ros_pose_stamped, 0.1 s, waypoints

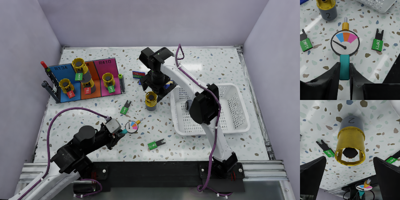R 338 1 127, 7 -2 -100, -72 -70 -4, 84. L 144 140 122, 57 -73 -37, -79 -61 0, 18. Camera -165 19 967, 49 -1 -87, -1 -100 0
right_pose: {position: {x: 0.3384, y: 0.0007, z: 0.1274}, orientation: {x: -0.920, y: 0.389, z: -0.036, w: 0.006}}
right_gripper: {position: 0.0844}
left_pose: {position: {x: 0.1440, y: 0.1399, z: 0.1225}, orientation: {x: 0.743, y: -0.364, z: 0.504, w: 0.247}}
left_gripper: {position: 0.0177}

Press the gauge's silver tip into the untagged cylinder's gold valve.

right_pose: {position: {x: 0.3323, y: 0.0061, z: 0.1353}, orientation: {x: -0.921, y: 0.388, z: -0.006, w: 0.023}}
right_gripper: {position: 0.0856}
left_pose: {position: {x: 0.1440, y: 0.1400, z: 0.1219}, orientation: {x: 0.742, y: -0.364, z: 0.506, w: 0.247}}
left_gripper: {position: 0.0000}
